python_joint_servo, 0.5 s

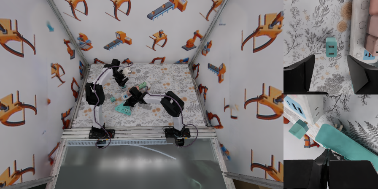R joints 53 113 69 -7 -16 102, 237 129 52, 15 64 -76, -65 -52 -56, 0. L joints -15 121 106 -57 18 44, 438 163 93, 20 -39 -90, -87 -49 2, 69. Camera -160 -4 943, 48 -2 -87, -2 -100 1
right.servo_j([0.921, 1.974, 1.196, -0.115, -0.280, 1.777])
right.gripper.move(0.000)
left.servo_j([-0.256, 2.106, 1.850, -0.998, 0.319, 0.773])
left.gripper.move(0.069)

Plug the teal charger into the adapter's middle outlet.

right.servo_j([0.919, 1.980, 1.200, -0.141, -0.274, 1.770])
left.servo_j([-0.258, 2.103, 1.800, -0.940, 0.322, 0.773])
left.gripper.move(0.070)
